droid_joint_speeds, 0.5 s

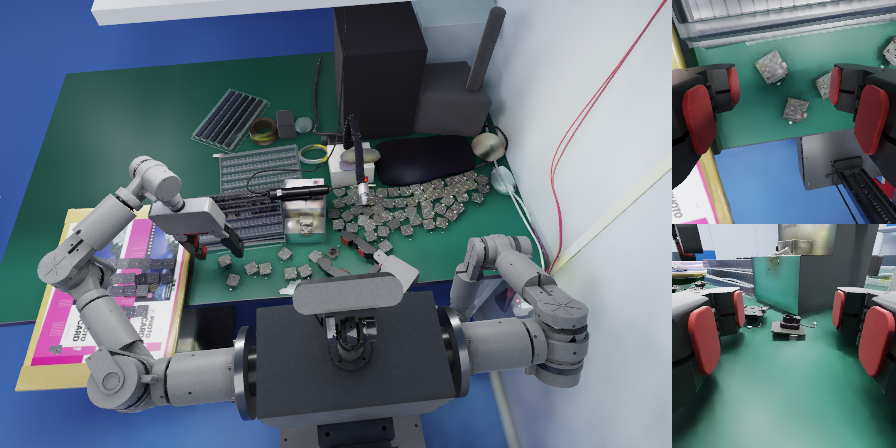R joints -42 87 93 68 -51 -96 -16, 457 1 34, 68 72 -10, 72 -69 -1, 106. L joints -6 54 -2 -80 -99 91 -38, 462 367 93, -1 -14 -99, -16 -98 14, 106. Camera -160 24 1284, 50 -3 -87, -10 -99 -2

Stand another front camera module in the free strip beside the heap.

[-0.03, 0.00, 0.00, -0.05, 0.00, 0.01, 0.02, 0.00, 0.00, 0.00, 0.00, 0.00, 0.00, 0.00, 0.00, 0.00]
